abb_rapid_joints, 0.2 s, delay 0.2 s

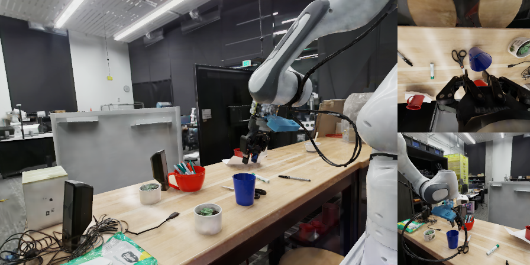R joints -1 -28 -12 -165 6 154 -16, 398 -66 148, 28 8 -96, 2 100 9, 48. Camera -51 525 331, 78 -62 -10, -63 -77 -5
MoveAbsJ [-1.2,-28.1,-12.1,-165.0,5.9,153.6,-16.3], vmax, fine, tool0;
g_MoveTo 48.1;

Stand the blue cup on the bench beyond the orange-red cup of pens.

MoveAbsJ [0.6,-27.2,-14.1,-165.9,7.7,157.0,-18.8], vmax, fine, tool0;
g_MoveTo 48.0;
